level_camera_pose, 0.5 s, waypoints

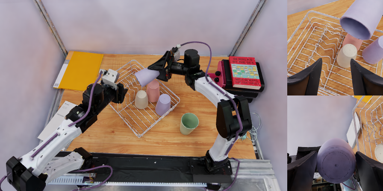R 37 698 561, -92 17 35, 22 97 10, 67. L -109 695 463, 48 26 84, 87 -4 -48, 46. Camera 974, -1 86 52, 100 1 0
R509674390408517535522597510067 L473674366548526584587496452046

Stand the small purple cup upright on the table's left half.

R510673393407502537501600497026 L486670366567510574574497433046
